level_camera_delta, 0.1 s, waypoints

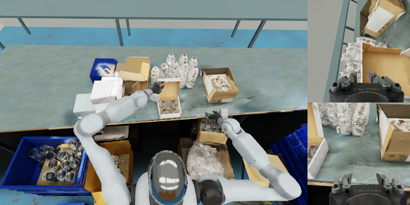R 401 1087 648, -10 67 74, 99 -1 14, 60. L 65 950 809, 54 38 75, 3 88 -47, 28. Camera 1227, -1 83 56, 100 1 0

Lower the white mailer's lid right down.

R500500500500500500500 L505508516500500499488
